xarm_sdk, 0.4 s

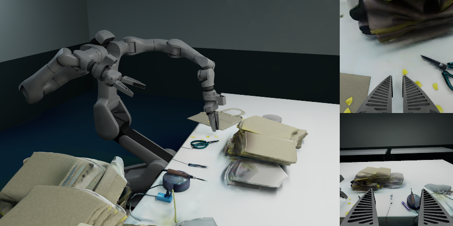R 352 -334 385, 93 0 -38, -1 -100 -3, 119. L 639 141 41, 23 -6 -97, -29 -96 0, 27. Camera 997 -1668 808, -32 88 -34, 94 34 0
right.set_servo_cartesian([352.5, -334.4, 384.7, -175.6, -67.8, -4.5])
right.set_gripper_position(844)
left.set_servo_cartesian([639.2, 141.2, 40.6, -179.7, -13.6, -16.7])
left.set_gripper_position(188)

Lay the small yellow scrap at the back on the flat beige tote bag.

left.set_servo_cartesian([649.7, 121.5, 32.2, -179.6, -14.2, -17.2])
left.set_gripper_position(202)
